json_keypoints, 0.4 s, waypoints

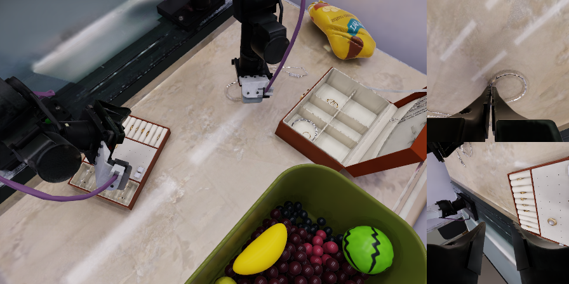R 211 -154 125, 20 74 -64, -5 -64 -76, 39. L 309 149 22, 22 -21 -95, -71 -71 0, 2. Camera 543 -255 622, -30 34 -89, 75 66 0
{"right": {"points": [186.7, -242.6, 201.9, 212.3, -134.7, 147.6, 209.3, -172.5, 102.8]}, "left": {"points": [282.9, 174.1, 136.3, 301.0, 140.6, 21.9, 316.8, 156.4, 21.9]}}

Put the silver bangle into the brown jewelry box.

{"right": {"points": [186.8, -242.6, 202.0, 212.3, -134.4, 147.9, 209.3, -172.7, 102.5]}, "left": {"points": [287.2, 174.0, 150.9, 306.3, 138.9, 37.3, 320.4, 153.0, 37.1]}}
